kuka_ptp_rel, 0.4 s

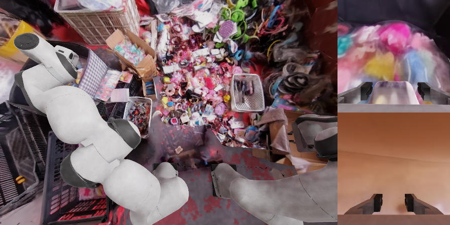R joints -29 40 -30 -120 30 147 59, 254 -696 26, -10 4 -99, -99 7 10, 38. L joints 28 43 16 -68 0 127 8, 610 736 303, 11 33 -94, 97 -25 3, 77. Camera 280 154 859, 19 4 -98, 1 -100 -4

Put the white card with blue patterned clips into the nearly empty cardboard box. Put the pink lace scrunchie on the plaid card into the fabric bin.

R: PTP_REL {A1 10.74, A2 -13.16, A3 -10.78, A4 -6.08, A5 -8.77, A6 -6.44, A7 6.49}
R: GRIP(76.2)
L: PTP_REL {A1 -3.11, A2 -9.22, A3 1.13, A4 -4.55, A5 2.06, A6 -5.02, A7 -1.56}
L: GRIP(77.7)
